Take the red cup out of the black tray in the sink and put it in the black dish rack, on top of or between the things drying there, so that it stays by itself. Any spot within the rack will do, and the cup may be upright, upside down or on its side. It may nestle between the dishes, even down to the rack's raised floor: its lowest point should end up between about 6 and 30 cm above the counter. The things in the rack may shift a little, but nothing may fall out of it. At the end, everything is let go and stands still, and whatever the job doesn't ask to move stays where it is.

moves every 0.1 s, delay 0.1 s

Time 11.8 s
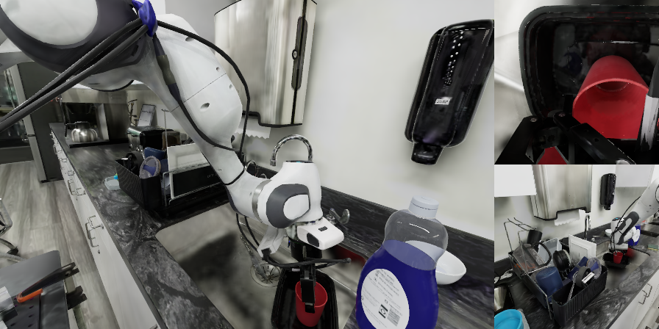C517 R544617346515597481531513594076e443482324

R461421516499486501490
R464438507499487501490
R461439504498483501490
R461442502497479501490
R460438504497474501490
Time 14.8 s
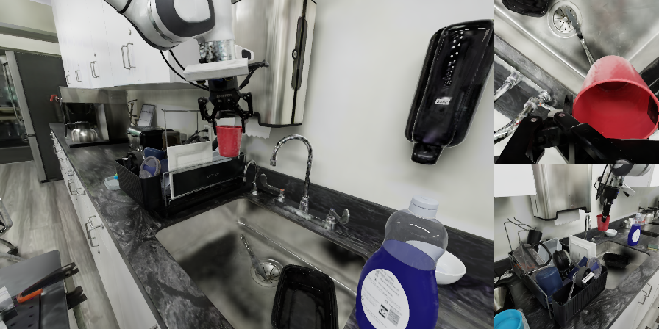C517 R486524393515598515401514507076e387438305

R473485521499480499490
R477487517500483499490
R475487520500482499490
R473487522500480499490
R476488520500482500490
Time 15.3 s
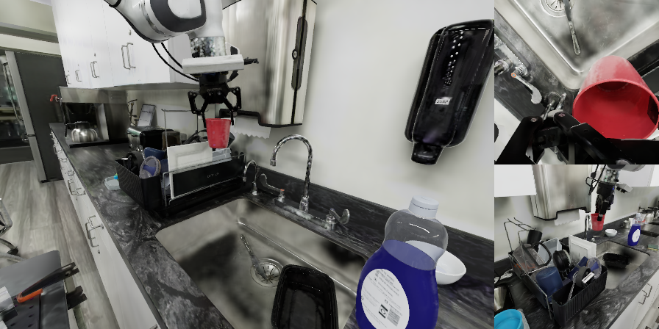C517 R476520402511598518402514485076e386438306

R474490523500482500490
R473491526500481499490
R475493526500482499490
R474496529500482499490
R473497531499482500490
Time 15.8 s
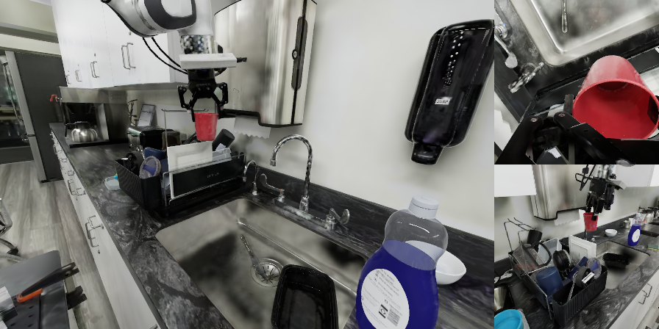C517 R465517412507598520408514463076e385438307

R472499534499482500490
R482499525500487500490
R482500526500488500490
R483500524500488500490
R481500525500488500490
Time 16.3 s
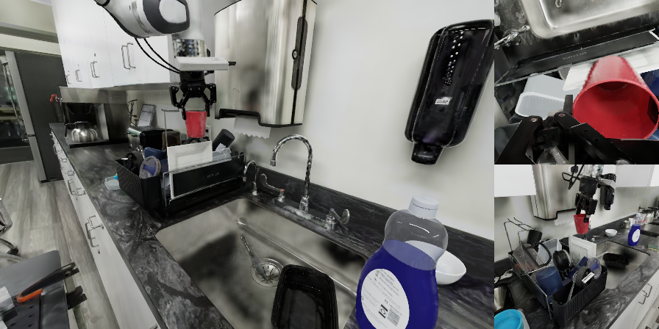C517 R455517423503598520416514448076e387439310

R482500524500489500490
R490500517500493499490
R493500513500495499490
R495500511500497499490
R495500510500497499490
